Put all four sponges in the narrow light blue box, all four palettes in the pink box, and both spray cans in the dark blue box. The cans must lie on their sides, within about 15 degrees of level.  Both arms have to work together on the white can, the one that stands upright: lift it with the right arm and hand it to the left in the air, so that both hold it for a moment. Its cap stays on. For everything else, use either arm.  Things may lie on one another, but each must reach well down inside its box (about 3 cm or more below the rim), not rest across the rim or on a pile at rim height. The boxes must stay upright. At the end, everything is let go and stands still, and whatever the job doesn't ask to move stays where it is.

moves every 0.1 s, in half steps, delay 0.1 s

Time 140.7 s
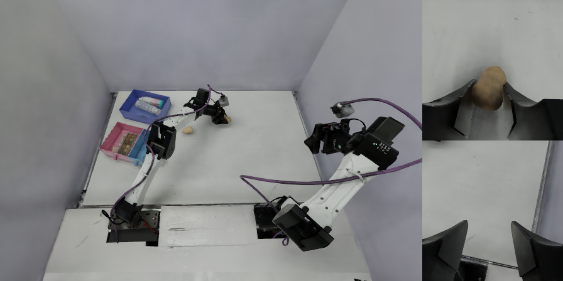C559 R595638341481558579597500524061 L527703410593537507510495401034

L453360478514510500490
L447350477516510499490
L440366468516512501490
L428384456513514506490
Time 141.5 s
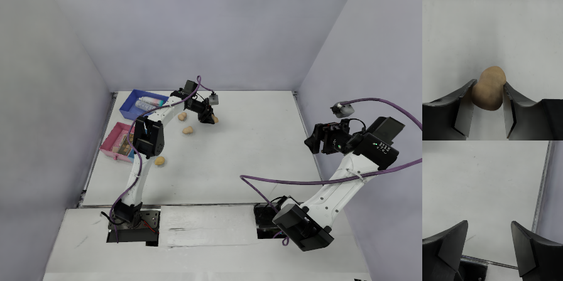C559 R595638341481558579597500524061 L507693401585552499503494400034

L419414448513514510490
L421414453515514508490
L419416450513514508490
L417420450513514510490
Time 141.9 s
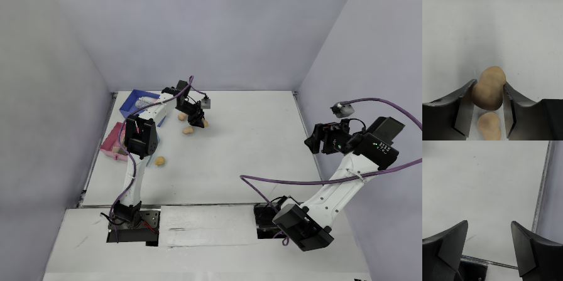C559 R595638341481558579597500524061 L494693393579561494498492400034

L419420450513514510490
L419424448513514510490
L420428446513512510490
L419430448513512510490
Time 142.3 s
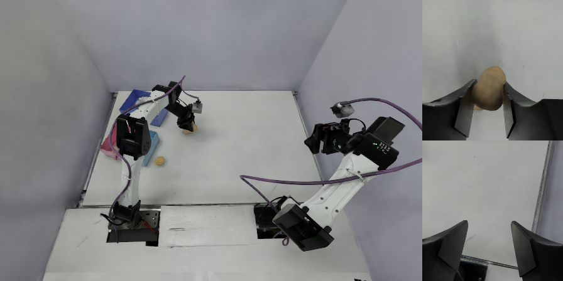C559 R595638341481558579597500524061 L481692386571569488493491401034

L419430450513512510490
L420432455513512510490
L421436453512510512490
L419438450512510512490
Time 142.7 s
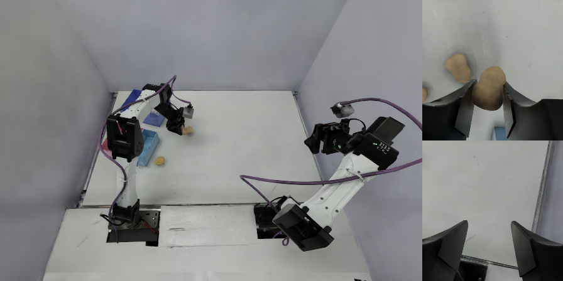C559 R595638341481558579597500524061 L468691380563576484487490401033

L419440448512510512490
L419442450512510512490
L421444453510510514490
L421448453510508514490
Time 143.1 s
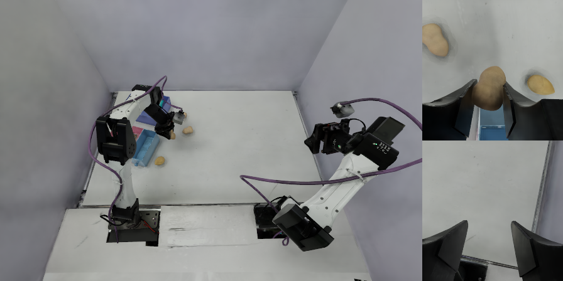C559 R595638341481558579597500524061 L455690372554582481483488402033

L421450451510508516490
L420452446510508516490
L419450448510508516469
L419452450510508516472
